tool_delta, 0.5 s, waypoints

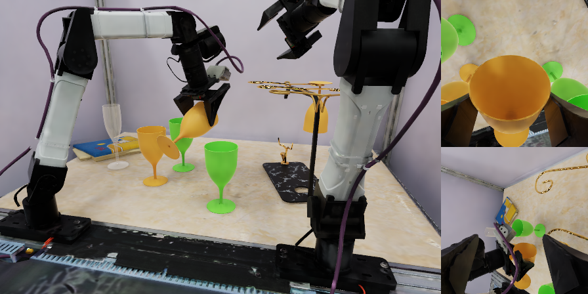R 142 -9 847, -29 29 91, 62 79 -5, 86. L -55 198 816, 25 93 27, 80 -4 -60, 81. Camera 403, 0 33 94, 100 0 0

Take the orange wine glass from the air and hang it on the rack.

R512497512508511524501 L542504419497531487489
